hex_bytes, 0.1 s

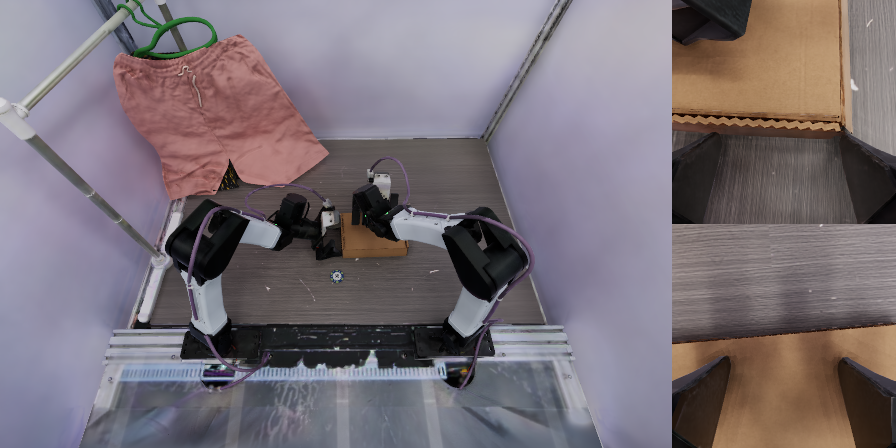R 105 806 490, 4 68 73, 100 0 -5, 77. L -4 832 418, 90 43 9, 9 0 -100, 88. Camera 855, -1 87 49, 100 1 0

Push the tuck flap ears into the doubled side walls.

800800800800800800238800800800800800800062
